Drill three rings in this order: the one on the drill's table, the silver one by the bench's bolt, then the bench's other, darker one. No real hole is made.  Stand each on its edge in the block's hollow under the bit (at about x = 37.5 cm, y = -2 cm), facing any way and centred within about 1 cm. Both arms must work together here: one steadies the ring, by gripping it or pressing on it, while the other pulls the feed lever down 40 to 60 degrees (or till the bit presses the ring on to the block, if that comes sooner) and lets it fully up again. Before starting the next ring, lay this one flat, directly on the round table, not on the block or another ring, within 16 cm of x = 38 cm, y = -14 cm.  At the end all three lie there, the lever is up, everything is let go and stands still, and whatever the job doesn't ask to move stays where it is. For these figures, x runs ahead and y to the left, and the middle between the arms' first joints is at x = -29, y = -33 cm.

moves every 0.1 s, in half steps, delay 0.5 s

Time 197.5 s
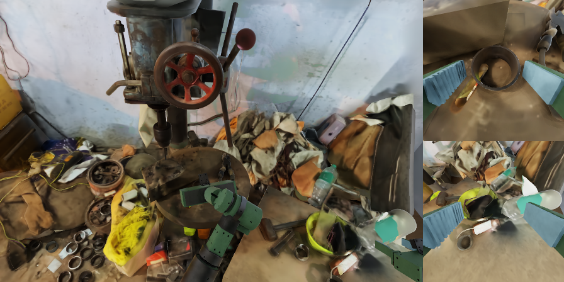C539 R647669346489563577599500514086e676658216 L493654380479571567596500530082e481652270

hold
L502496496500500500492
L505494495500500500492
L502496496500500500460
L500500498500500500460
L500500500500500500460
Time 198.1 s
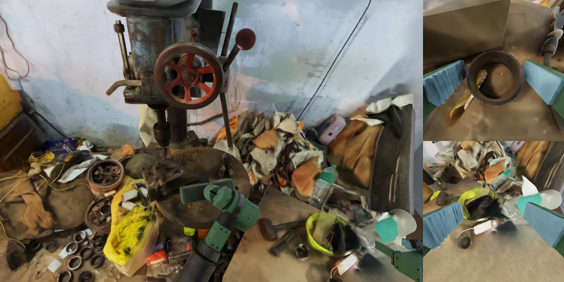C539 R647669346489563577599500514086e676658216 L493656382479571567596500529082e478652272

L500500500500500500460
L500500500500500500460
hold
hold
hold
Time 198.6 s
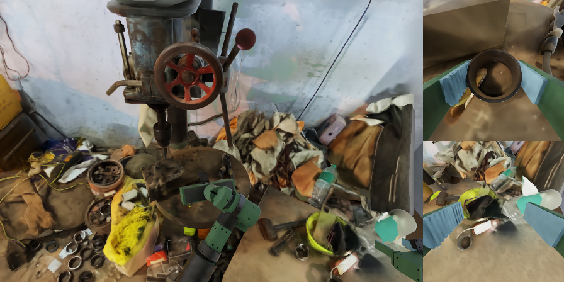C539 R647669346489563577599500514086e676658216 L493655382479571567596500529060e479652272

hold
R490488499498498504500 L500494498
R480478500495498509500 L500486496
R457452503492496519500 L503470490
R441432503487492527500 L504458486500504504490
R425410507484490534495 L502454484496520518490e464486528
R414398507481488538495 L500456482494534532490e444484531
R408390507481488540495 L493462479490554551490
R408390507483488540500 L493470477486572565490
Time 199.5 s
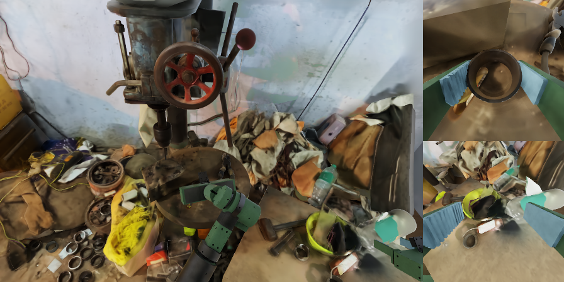C539 R643666345485565575599506515086e675660222 L493654381479572566596500529060e478651273

R410390507483488540495 L486474480485578571490
R411392505481488540500 L486476480483582574490
R409392505481488540495 L487476478482582576490
R409392505481486540500e438452605 L486474480485582575490e416448528
R409390503481486540495e449452588 L482478484485582575490e425452519
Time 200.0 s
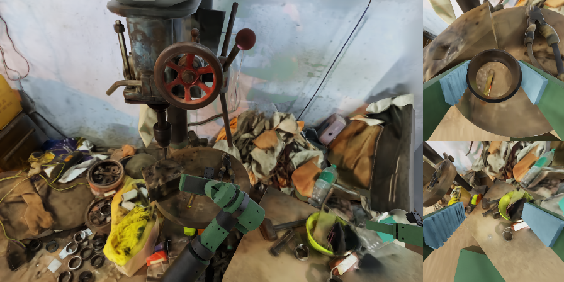C539 R622642346456567560589541519081e664663257 L494643376481570569595531495060e467647280

R411392503481488540500 L480484485487582575490
R409392501481488540495 L474488495491584575490
R409392501481488540500e436458542 L468492502493584576490e417444500
R409394505481488540500e446462531 L463496505495582576490e429454489
R412398507481486538500 L467502506495582574490
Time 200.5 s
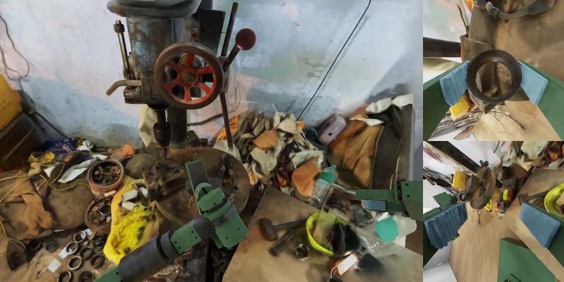C539 R598615347427554542565575516074e644654289 L492637370488570570523571433060e440635288

R414400511481486538500 L465500510495578570490
R415400518481488538500 L462498513496572566490e443448487
R417402522481490536500e445468505 L466498518496552548490e470484484
R417404522481490536500e459472505 L473504519496532530490
R418408524481490536500 L480502518500516516490
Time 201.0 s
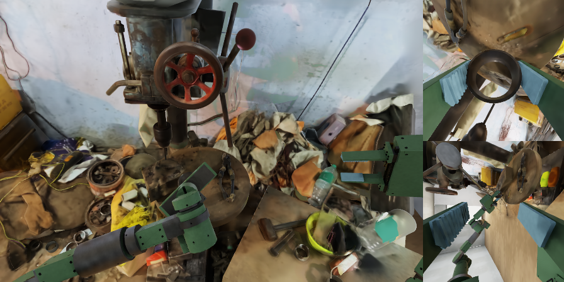C539 R575587348408530525532595505069e627642302 L485636369495570571424544452060e419620289

R416406524481488536500 L486500514501504504490e509528489
R416404524481488536500e460468501 L493500509e522548489
R418404524481488536500e471472504 L502504500
R429418521484490530500
R437428516487492527500 Le525540493
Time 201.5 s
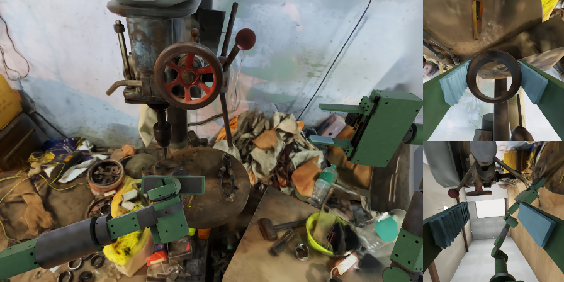C539 R552562354401500513498599489069e610633304 L477637372500572570400502498060e406609287

R456448511492494519500e491486505 Le532552490
R473468507495496511500e516500516 L502506498
R491488507
R498496502 Le517522496
Le517524496
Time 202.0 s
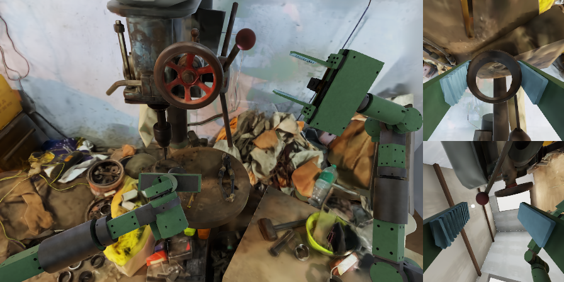C539 R532539361405470506470591471069e598624303 L475636374499571571400500498060e408614285

hold
hold
hold
hold
hold
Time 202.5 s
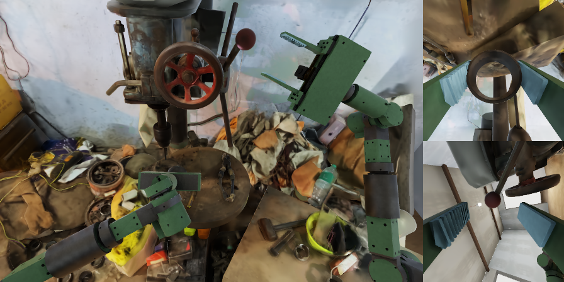C539 R527532362407463505464587467069e598622304 L476636374499571571400501498060e411619284

hold
hold
hold
R494498499 L499500506
R488496500 L498500514
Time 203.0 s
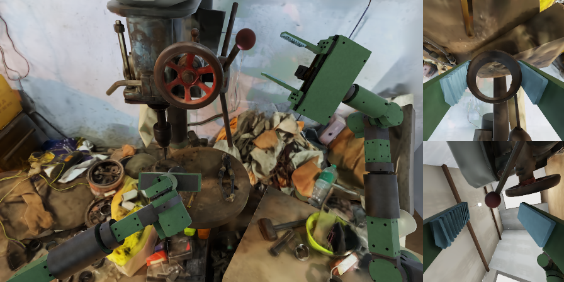C539 R527532362407463505464587467069e598622304 L476637374499571570400501498060e412620284

R478492501500500502494e520502517 L495500528498502502490
R468488500500500502494e525502523 L493500539e523512509
R459486505500500500493 L488500545e525518507
R451480502500500500495 L487506541
R454480500500500500495e507482521 L480506532
R460482501e517486526 L475506523
R475490505 L472508513
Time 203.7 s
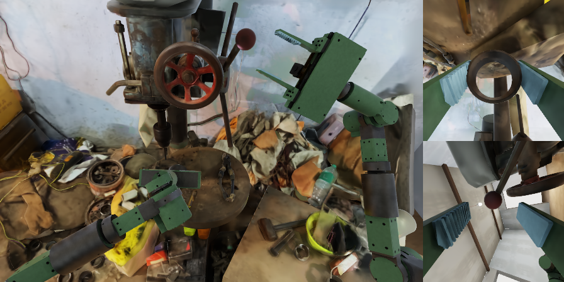C539 R523531362408462505463587467065e599622306 L475636378500571570400500499060e413620285

R484492500 L471508506
R492498499500500500471e518498516 L475508503
R498500500500500500471e528502520 L482510500
R501502504500500500487 L490510499
R500500500502500500493 L496512500
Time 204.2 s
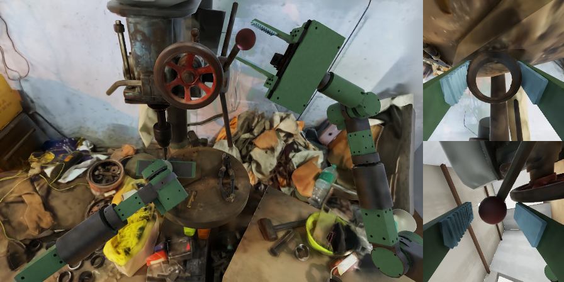C539 R513527363408462505463587467058e601619310 L470638387500572570400500499060e415621285

R500500500500500500493 L498510500
R500500502500500500493e522500515 L500506500
Re522500515
hold
hold
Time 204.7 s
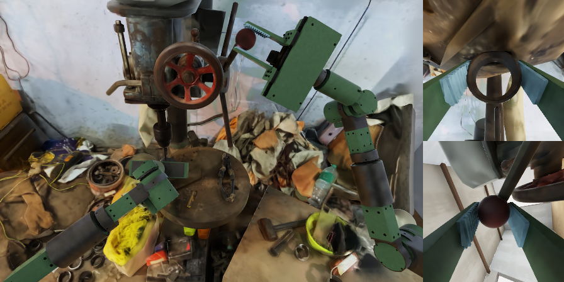C539 R511525363408462505462587467037e603618313 L465640387500571570400500499060e412621283

hold
hold
hold
hold
R501508494506500499490
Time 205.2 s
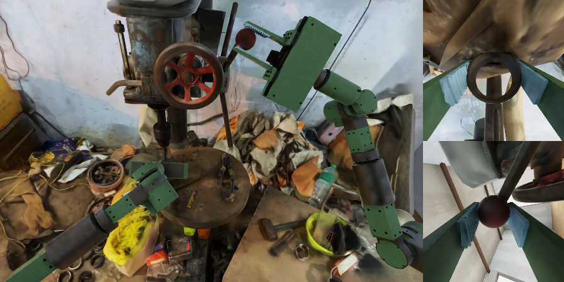C539 R511525363408462504463587467037e606618314 L465641388500571570400500499060e411621282

R501514488510502497490
R503530478522502499490
R502544470530500500490
R500558466538500501490e526534489
R501570464544500500490e530536490
R502582470548500500490
R501588474550500500490
R502586484548500500490
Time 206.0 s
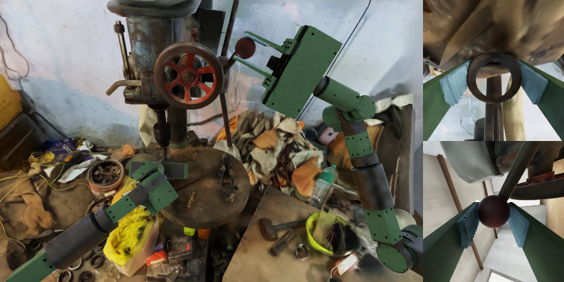C539 R511530359407462500463590477037e607621313 L465641388500571570400500499060e411621282

R501584490546500500490
R500572498538500501490
R501562504532500500490
R501542504522500501490
R501526504514500500490
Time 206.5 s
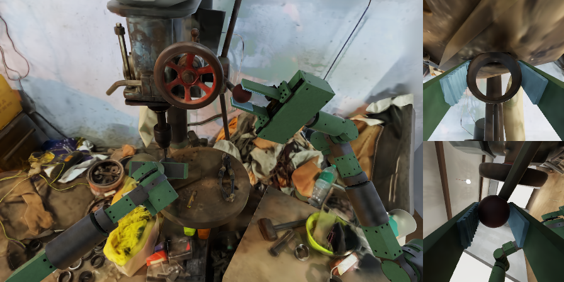C539 R511549350408465484463591518037e611629309 L465641388500571570400500499060e411621282

R501512504e515500510
R501504504
hold
hold
hold
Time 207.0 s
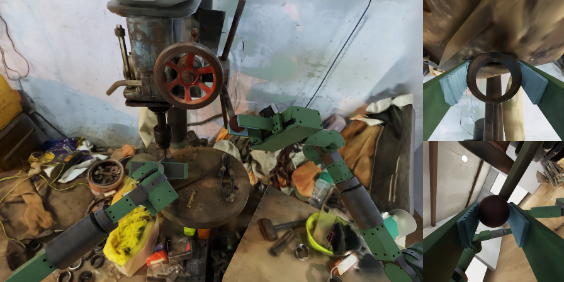C539 R511565349408472474462581545037e614631309 L465641388500571570400501499060e411621282

R500488502492502501490
R500476502484502502490
R500454504472500500490
R500434504460500499490
R500414512450500500490
R500404520444502499490
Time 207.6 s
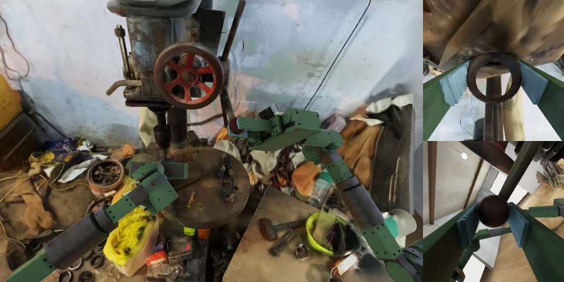C539 R511565349408472473462581545037e615631310 L465641388500571570400500499060e411621282

R500404532442500499490
R501408540443500501490
R499420542450502500490
R499434544456502499490e505458537
R500456534470500500529
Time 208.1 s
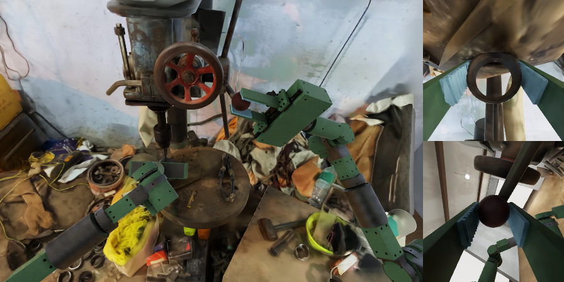C539 R511548350408465484462591515037e613629310 L465641388500571570400500499060e411621282

R501474522482500500529
R501490510492500499516
R500496502
hold
hold
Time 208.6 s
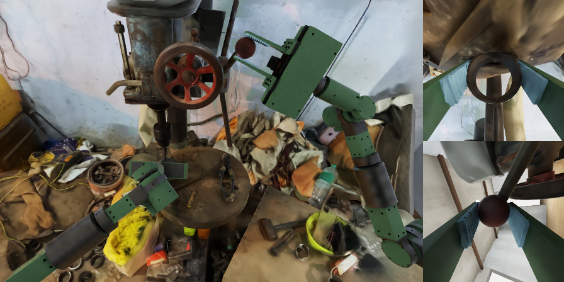C539 R511528361408462503462589472043e611620317 L465641388500571570400500499060e411621282

R508504499 L502498500
R518508500 L502494500
R536516499 L510490499
R551524496 L518488498
R563546494503496492500 L529484494
R570564489508494485500 L534482486
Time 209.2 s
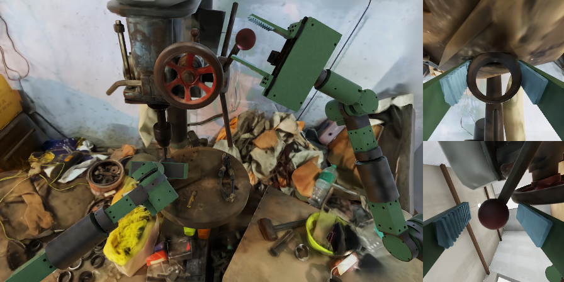C539 R512526364407463505463587467066e612618318 L465641388500571570400500499060e412621282

R571584481513492477500 L536482466
R568602474516488470500e568526502 L534484452
R566614472519486464500e566518504 L529488445501488488490
R566616470521484462500 L527490443501474478490e540548487
R566618470521484462500 L530494455503454458490e572568487
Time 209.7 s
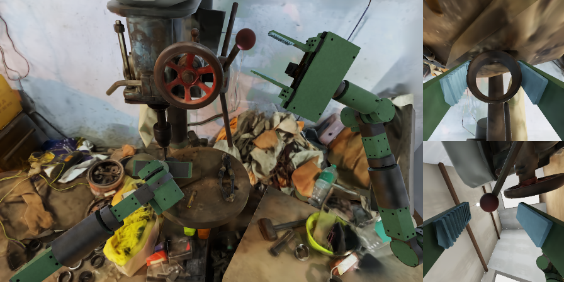C539 R524534362406466503467589469066e621624318 L469639386499572570400500499060e414622284

R566618470521484462500 L530496468505436442490
R564618474521484462500 L532502474506426432490
R562620475521484462500e549506498 L533502480507418426490
R558624485521484462500e537504497 L534504484505416424490
R553626495521484462500 L534502488507416424490
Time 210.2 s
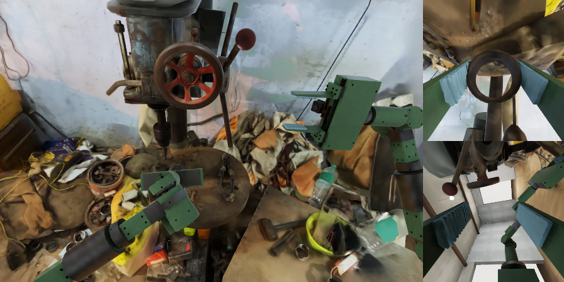C539 R541561354401497487499598482065e640629320 L477635374498571570402513484060e423628284

R550628504523484461491 L530506500509416425490
R547628510523484461491 L525510511512416423490
R545628512521484460491e516498502 L521514523516418423490e614510472
R547630512521484458493e508502497 L518516531517418426490e595500480
R545630512521484460492 L516516536517416426490
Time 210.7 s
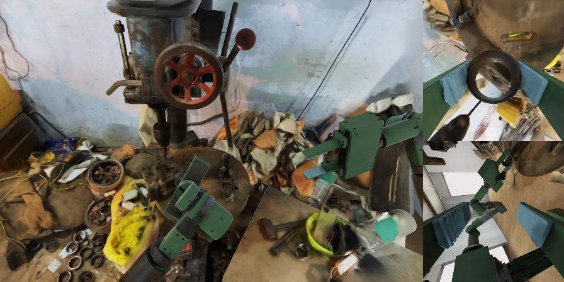C539 R557594348409534475534594505065e654630320 L485634368491570571465564432060e454646279

R545630512521484460493 L516516536515416425490
R547630512523484461492 L516522532515424431490e565480496
R547628512523484461494e503514488 L514528532516430436490e536486501
R547628512521484460492e496520485 L505540525512444449490
R543630509521484460493 L504548519509456461490
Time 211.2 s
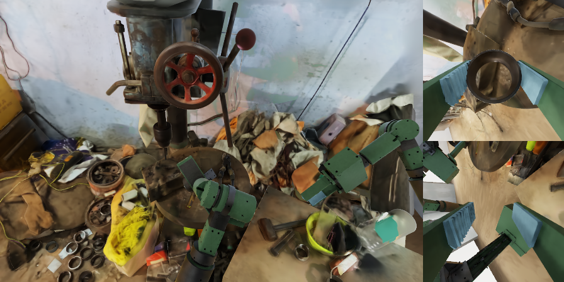C539 R569629350433570474563571531052e661630321 L490637374484569571567560456060e486650272

R541628509521486464493 L503550510505472474490e479514489
R537624509518486466495 L501548506504486486490e448526494
R532620504516488472500e489530472 L494538503502494496490
R524614503513490479500e488536466 L498526500
R518602498508494485500 L500516500e453512506
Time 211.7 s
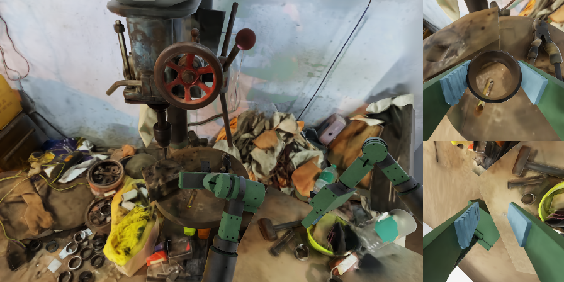C539 R582663354468593484577536554039e663632318 L493645382480570568598510518060e502647269

R514588498506496487500 L500510500e440512515
R510560499503496490500 L496504500
R504538499503496494500
R502518500 Le472502511
R500506498 Le472502511
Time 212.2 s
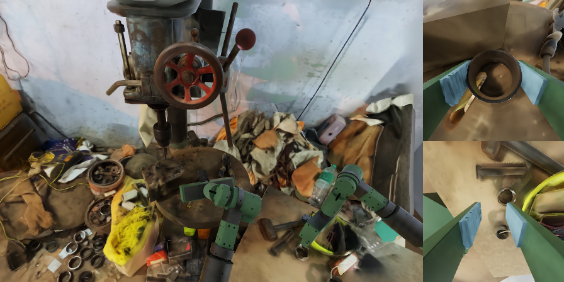C539 R591695355494600496576507565035e663638313 L493655383480571567596500529060e497650266

R500500500
hold
hold
hold
R500506500 L500500500500500498514
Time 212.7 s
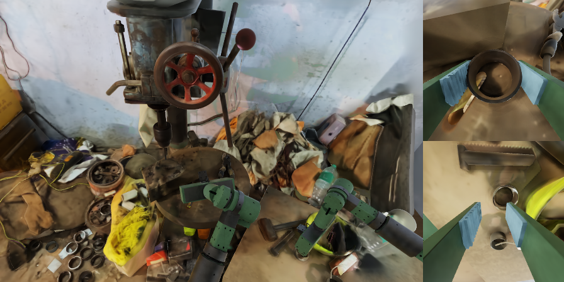C539 R593706355501600499574500567035e662641310 L493655383480571568596500529060e489652268

R500512500 L500500500500500498513
R498526502 L502494498500500500509e470498514
R498538502 L502486496e463496520
R498548502 L499468492
R498554504 L502454486
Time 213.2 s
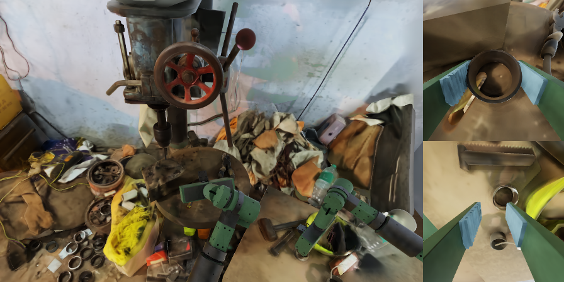C539 R593706355501600499574500567035e661641310 L493655383480571568596500529062e487652269

R498550502e482518480 L506446485
R498542500e482518480 L506444483e484482532
R496530500500502502500 L504458486e472486531
R498520500 L499472492
R500508500 L500488496
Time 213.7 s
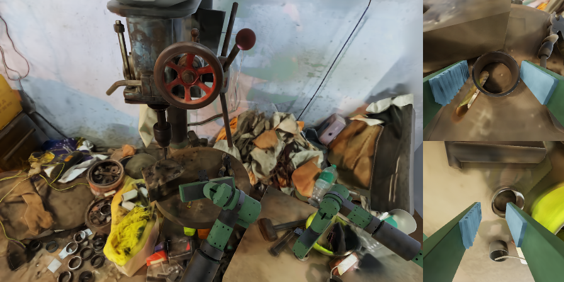C539 R592715356500600499574500567035e660643309 L493652382479571567596500529073e483651272

L502496500
hold
hold
hold
hold
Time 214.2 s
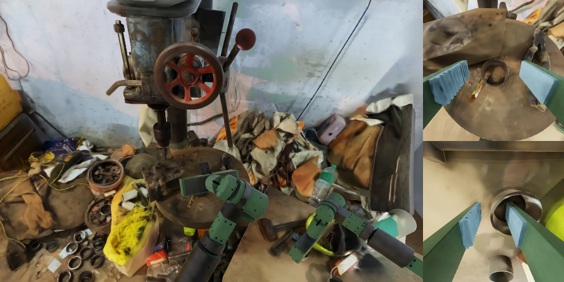C539 R592724356500600499575500567035e657645305 L494641378479571567596500529073e481648277

R500500500500500500466
R500500500500500500466
R500500500500500500482
R498500500500500500495
R500500500500500500495
R500500500500500500495
hold
